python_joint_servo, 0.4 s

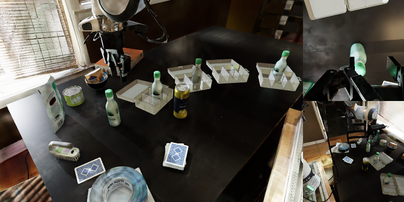R joints -11 31 22 -101 -16 130 -60, 653 94 212, 1 -1 -100, -98 18 -1, 56. Camera 195 495 546, 49 -63 -60, -80 -60 -3
arm.servo_j([-0.197, 0.546, 0.390, -1.763, -0.272, 2.262, -1.055])
arm.gripper.move(0.056)

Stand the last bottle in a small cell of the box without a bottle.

arm.servo_j([-0.139, 0.637, 0.381, -1.648, -0.282, 2.227, -0.958])
arm.gripper.move(0.057)
